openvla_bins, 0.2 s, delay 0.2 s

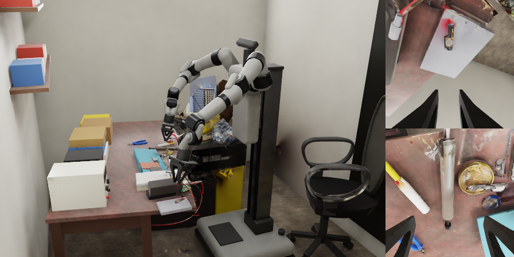R -148 47 2027, -18 93 33, 1 34 -94, 76. L -63 213 1483, -24 97 9, 71 24 -66, 22. Camera 822, 0 -94 -34

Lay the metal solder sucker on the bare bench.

122 137 132 129 128 129 97 128 128 128 128 128 128 64
